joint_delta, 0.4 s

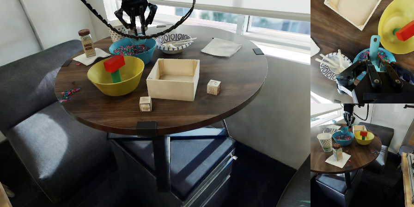R joints -5 22 3 -96 -2 119 -64, 663 -28 122, 0 -1 -100, -89 46 -1, 21. Camera 227 -580 371, 51 61 -61, 71 -70 -11

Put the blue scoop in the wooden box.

R447487493496515486386479
